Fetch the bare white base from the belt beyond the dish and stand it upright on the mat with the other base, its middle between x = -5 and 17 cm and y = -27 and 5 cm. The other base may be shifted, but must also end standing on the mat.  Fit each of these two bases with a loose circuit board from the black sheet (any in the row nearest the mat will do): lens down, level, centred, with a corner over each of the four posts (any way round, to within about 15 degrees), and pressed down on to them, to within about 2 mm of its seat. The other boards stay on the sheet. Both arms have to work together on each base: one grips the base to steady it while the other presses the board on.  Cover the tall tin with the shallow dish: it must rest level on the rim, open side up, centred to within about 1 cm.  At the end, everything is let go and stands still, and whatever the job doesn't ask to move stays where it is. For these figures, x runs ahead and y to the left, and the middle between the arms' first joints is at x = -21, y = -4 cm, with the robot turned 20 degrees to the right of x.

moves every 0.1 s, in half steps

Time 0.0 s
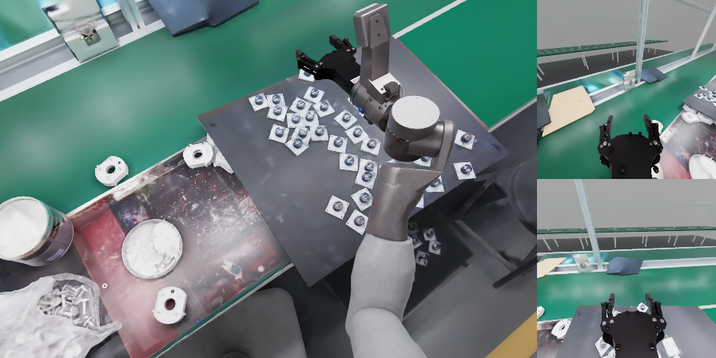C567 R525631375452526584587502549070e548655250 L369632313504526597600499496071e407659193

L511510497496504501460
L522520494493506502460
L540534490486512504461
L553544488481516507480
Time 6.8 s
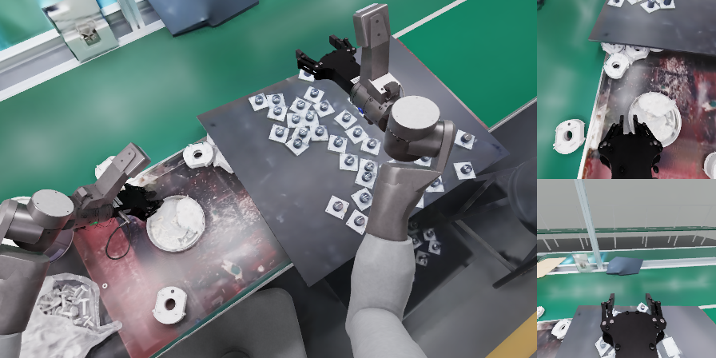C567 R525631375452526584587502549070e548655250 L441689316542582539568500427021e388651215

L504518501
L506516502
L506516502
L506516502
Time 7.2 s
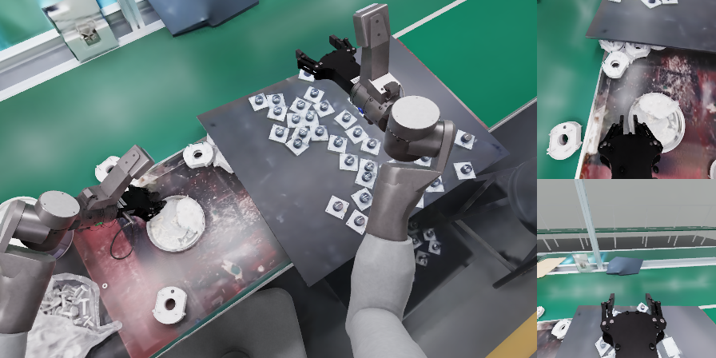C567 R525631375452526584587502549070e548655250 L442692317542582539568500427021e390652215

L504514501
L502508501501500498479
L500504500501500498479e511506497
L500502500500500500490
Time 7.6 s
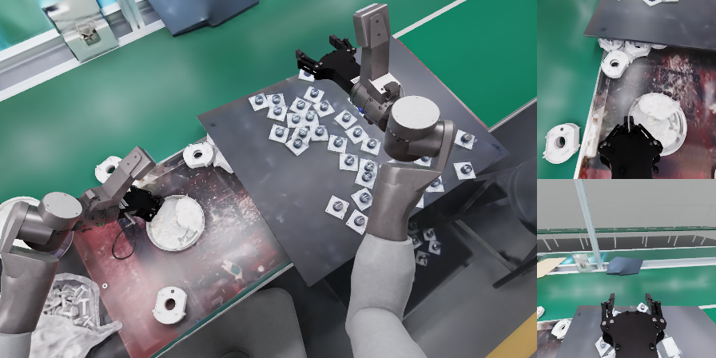C567 R525631375452526584587502549070e548655250 L442694317542582539568500427003e391653214

hold
hold
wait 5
L497488497
L492476498
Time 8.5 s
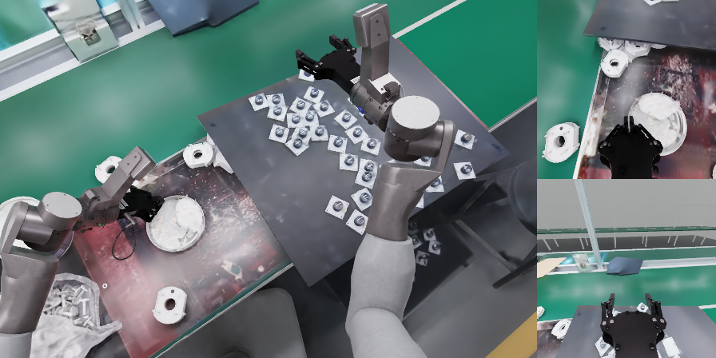C567 R525631375452526584587502549070e548655250 L442693317542582539568500427003e390652214

L473448499500502500498
L459430499500504500498
L433422502504504501498
L421426499504506501498
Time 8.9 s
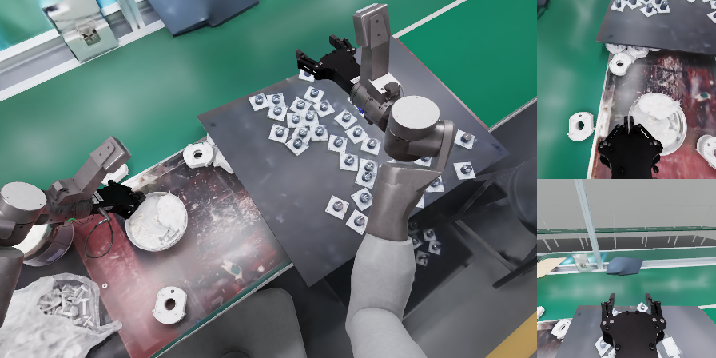C567 R525631375452526584587502549070e548655250 L433681315544582537566498425003e381647216

L409432498504506501498
L407434497502506501498e422434491
L406438495502504501498e421426486
L397442496503504505498
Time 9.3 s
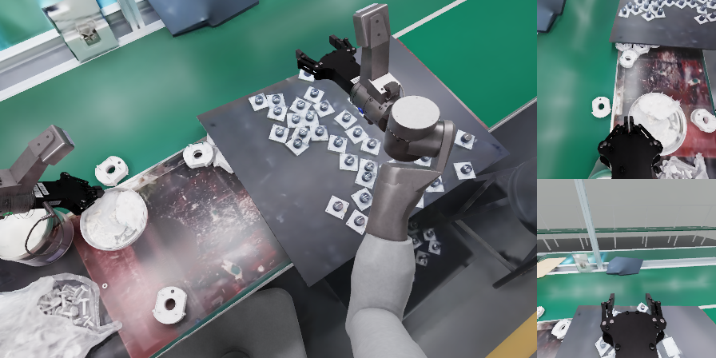C567 R525631375452526584587502549070e548655250 L415669313546582535562498422003e368635213

L412454496501504502498
L422460497501504502498
L435468496e463446485
L433478496502502501498e462444481
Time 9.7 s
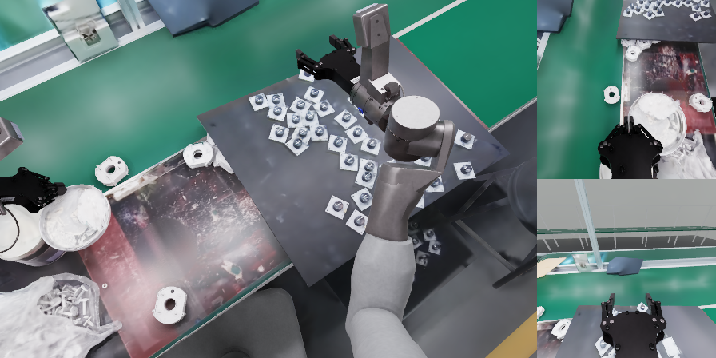C567 R525631375452526584587502549070e548655250 L401662312547581534560499420003e360626211

L423490493501504502498
L427494492
L431496493500504500498
L431500495e480458490
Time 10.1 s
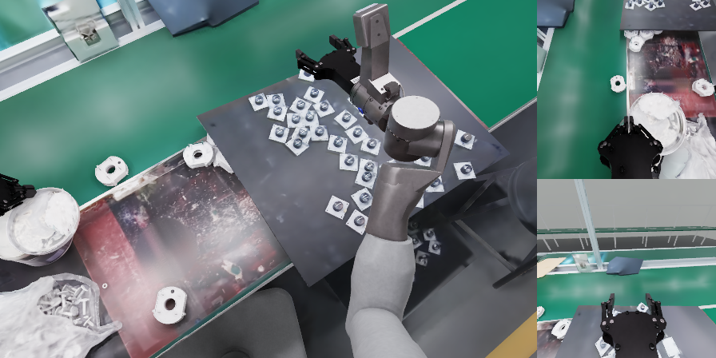C567 R525631375452526584587502549070e548655250 L387662311548581532557499418003e357620208

L433502496500502500498e480454490
L452502495
L468504495
L472506496500504500498
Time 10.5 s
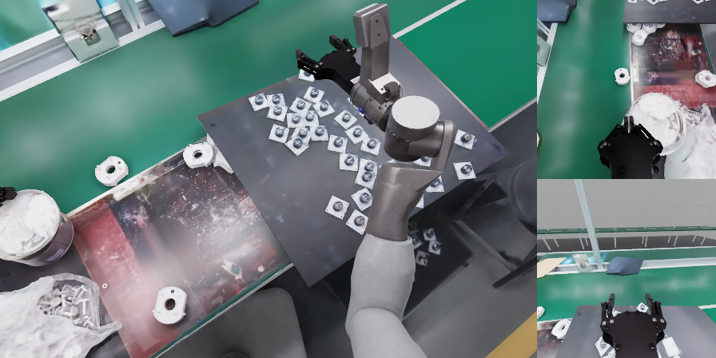C567 R525631375452526584587502549070e548655250 L378663310548582532556499417003e354614207

L468506495e490474499
L473504499e488470497
L476504497
L484502500
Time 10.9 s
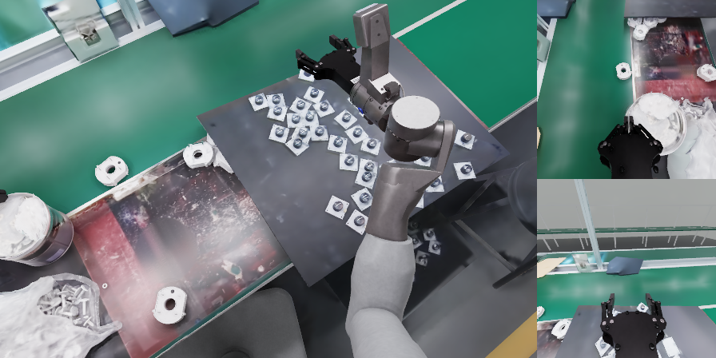C567 R525631375452526584587502549070e548655250 L373665309548582531555499417003e353611207

L485500500
L486500498500502500498
L486502498e494478500
L490500499e492474500
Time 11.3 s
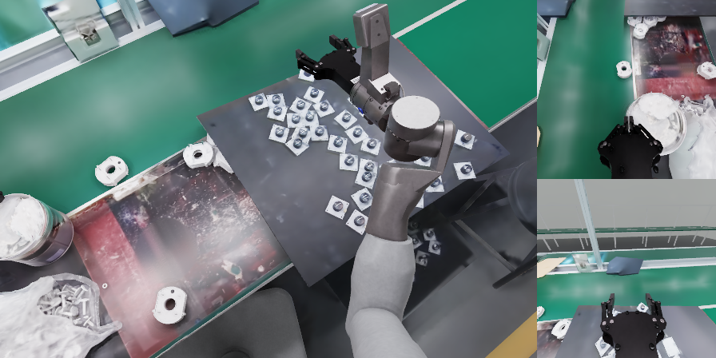C567 R525631375452526584587502549070e548655250 L371666309549582531555499416003e352609207

L488498499
L496496501
hold
hold
L501496502
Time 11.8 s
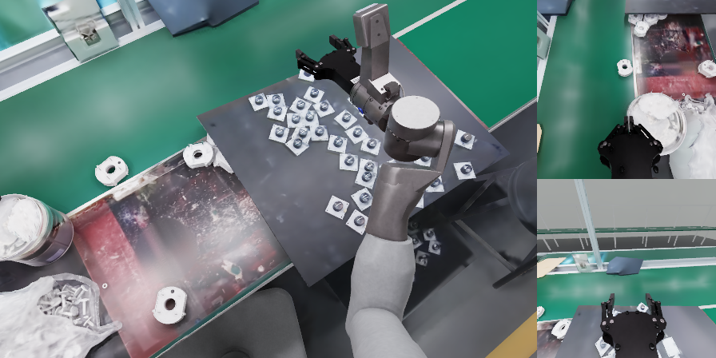C567 R525631375452526584587502549070e548655250 L369666309548582531555499416003e352607207

hold
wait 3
L501502502
L501504504
L501510504
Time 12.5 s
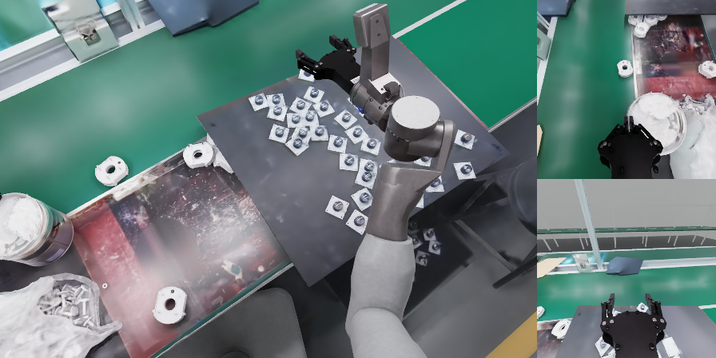C567 R525631375452526584587502549070e548655250 L370666309548582531555499416003e352607207

L499512504
L499516502e497490503
L500516500e498486501
L494514498
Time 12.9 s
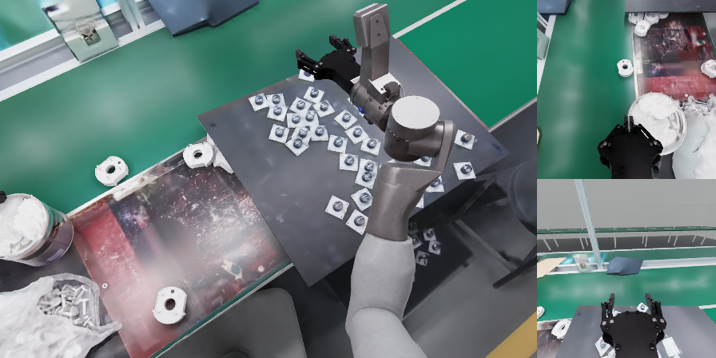C567 R525631375452526584587502549070e548655250 L370668310548582531554499416003e352607208

L496510499
L498510499
L500500500
hold
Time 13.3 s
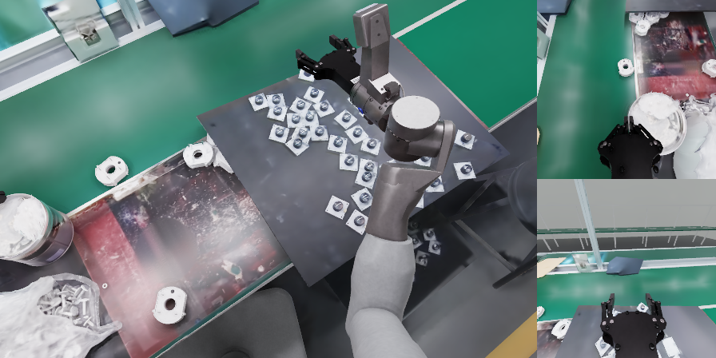C567 R525631375452526584587502549070e548655250 L370669310548582531555500416003e352606208

hold
hold
hold
L500500500500500500514
L500500500500500500513
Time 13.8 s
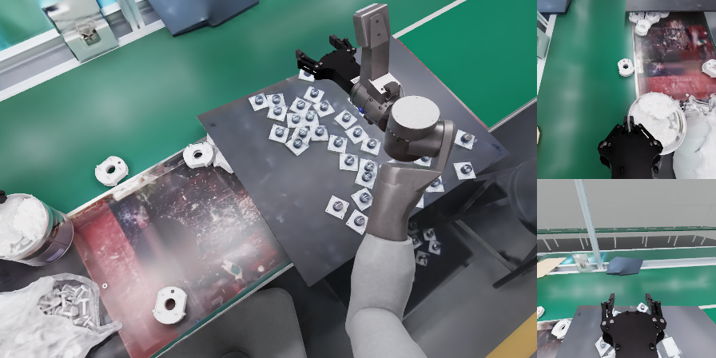C567 R525631375452526584587502549070e548655250 L370669310548582531555499416009e352606208

R497508497499496498463 L500486500500500500510
R494516492495492495463 L500474500
R488532484491484489475 L506456508
R483544479488476484493 L515446513502498501500e495476503
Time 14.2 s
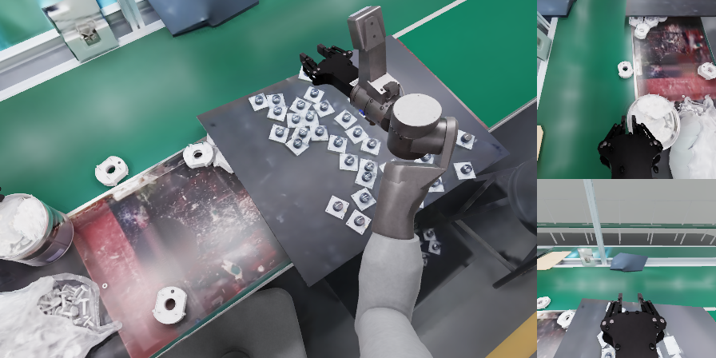C567 R524634373448530580584500554034e551654251 L370664310548582530555499416014e352605208

R482554476487472480500 L538462527502494501540e497484510
R482556476485472479500 L551486535501490502540
R482554476484474481500 L565510537500492500540
R483548479486476482500 L565520537501492498525
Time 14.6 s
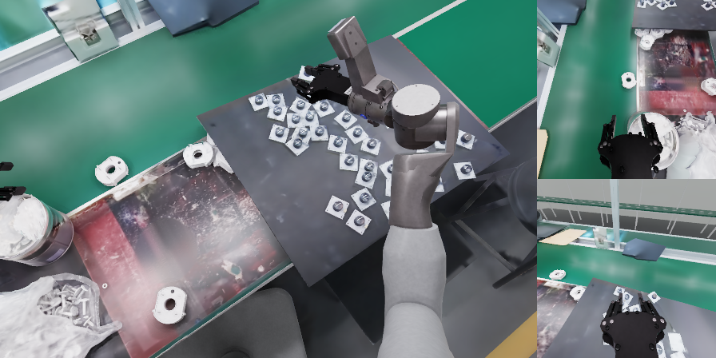C567 R519646367438547563570496572033e563650253 L381660318545582535561500421061e352605212

R489532487491484487500 L545520525501496498513
R489532487491482487500 L544526523500496500500
R484540481490476485500 L548532530500490500500
R491532487493484488500e540470513 L546526521
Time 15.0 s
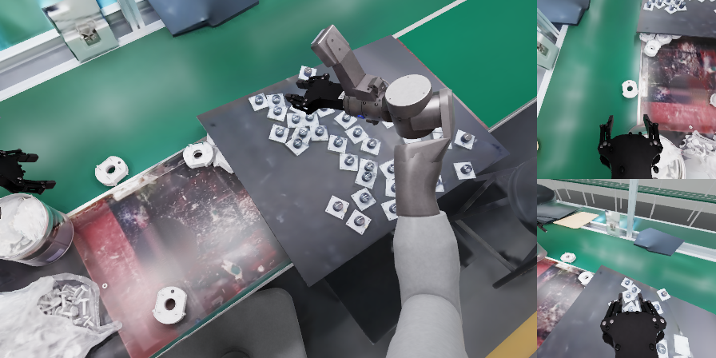C567 R516653364434556550558495581033e568645256 L390665323544582537565500424069e354609217

R491532487491484487500e541466516 L542530522500494500500
R489544480488478482500 L543536531500490500500
R490532485491482487500 L545530519
R489530487493484488500 L538532519501494498500
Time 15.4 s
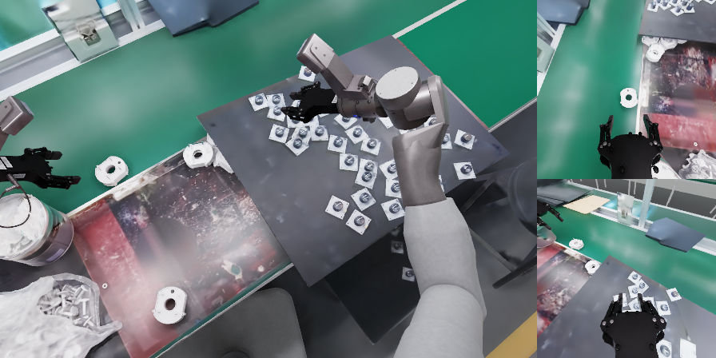C567 R514660360434565538547496588033e574639259 L397671328542582540568501427069e357614221

R488532484491482487500e527462524 L533536522500492500500
R487532486491482487500e528458526 L539538517498494499500
R501518496496490491500 L520522512
R497512495497492495500 L514520508499496498500
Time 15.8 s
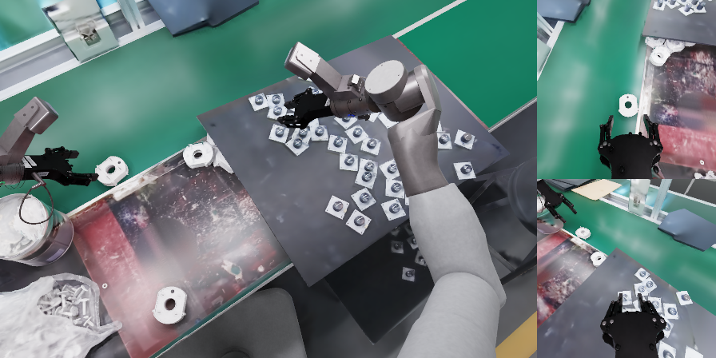C567 R512665358436571528538498593033e577634263 L403676332540582541571500430069e360618224

R496516493496492493500 L512522510
R496516493496492493500e514472516 L517522507500496500500
R495512495497492495500e519470516 L510518507
R503512497498494493500 L511514505
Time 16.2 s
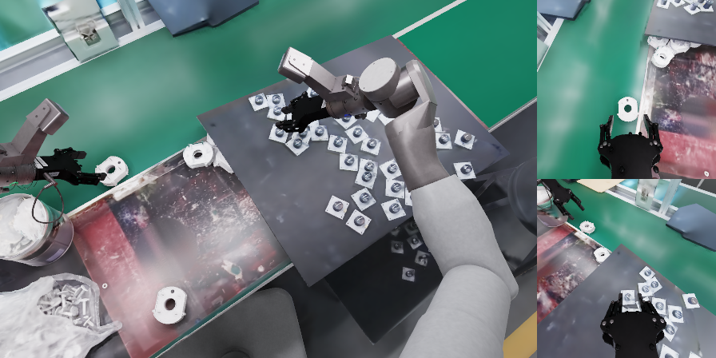C567 R511668356437574523532499595033e579630266 L406680333539582542572500431069e362620226

R499510498497494495500 L509514507500498500500
R497508497497494497500 L507516506
R497508497497496497500e509480511 L507516504500496500500
R497508497499496498500e512476510 L505514504
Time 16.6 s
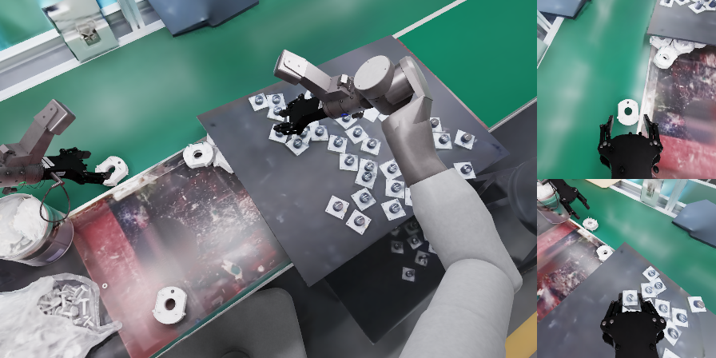C567 R510670355438576518529500596033e579628268 L407682334538582543574501432069e363622227

R504504499 L506508502
hold
hold
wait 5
R499506502 L501506502
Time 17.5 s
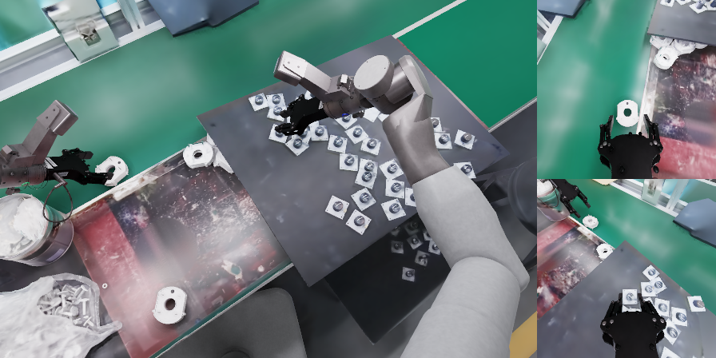C567 R510670355438577518528500596033e580627268 L407683335538582543574501433069e363623227

R497512503 L503512505
R495524505 L507524510
R495530505 L507532510
R496528501498498499500e500492506 L508530508498500499500
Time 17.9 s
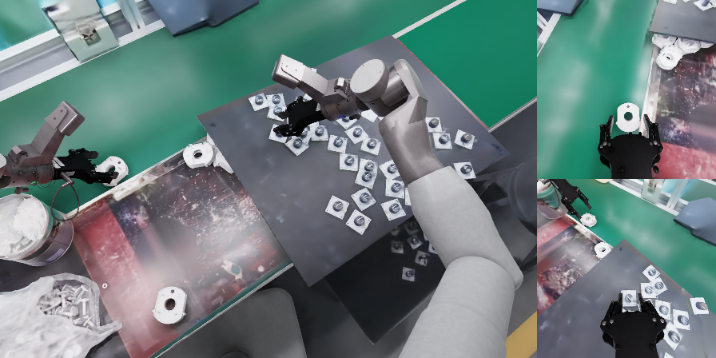C567 R509674356438576518528500596033e579627268 L409687337539582543574500433069e365624229

R496526499e502490507 L505526505
R501522502 L503522503
R499518502 L502520501
R498516501 L501518502
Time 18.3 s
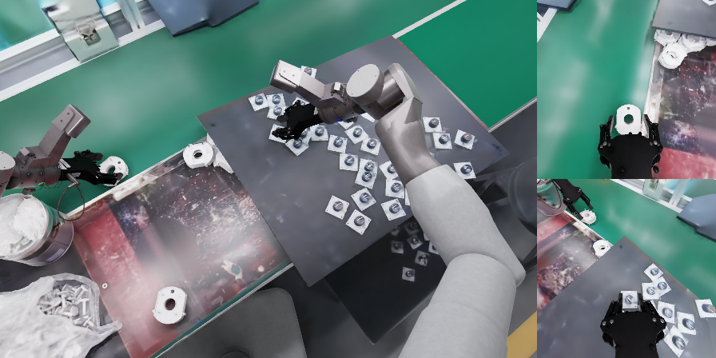C567 R509678356438577518527500596033e579627269 L409691338539582543574500433069e367626230

R498518499 L501516502
R498520499 L502516501
R498518499e501494502 L502516501
R499512498500500500467e503492503 L500510500500500500460
